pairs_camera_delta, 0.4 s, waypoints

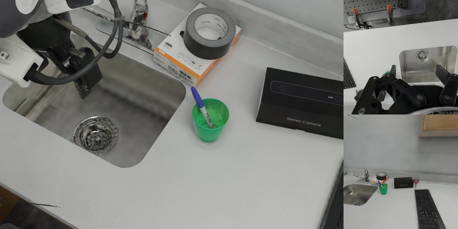R -163 -51 728, 4 54 84, -82 -47 34, 83. Camera 916, 0 -55 -84

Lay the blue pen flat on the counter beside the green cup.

position x=+17 y=-11 z=+25 rotation rx=+1.3 ry=-5.2 rz=-6.0
